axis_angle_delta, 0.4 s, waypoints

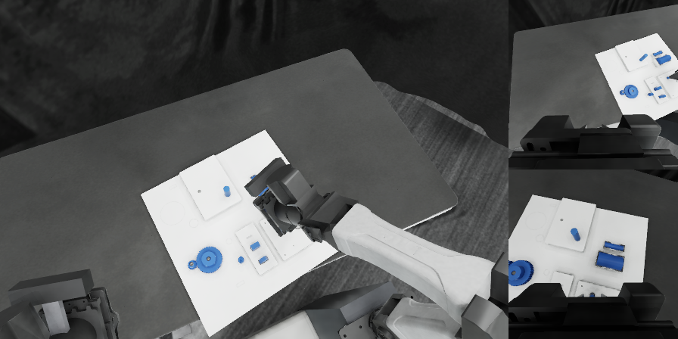R 306 -141 49, 50 18 -84, 34 -94 0, 34. L 239 236 173, 55 -15 -83, -26 -97 0, 30. Camera 147 0 762, 38 -18 -91, -43 -90 0

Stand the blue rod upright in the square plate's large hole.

right position: 3.1 2.5 5.3; rotation: 0.06 -0.05 1.00 1.5; gripper: 3.4
left position: 0.0 0.0 0.0; rotation: -0.66 -0.26 -0.71 0.1; gripper: 3.2
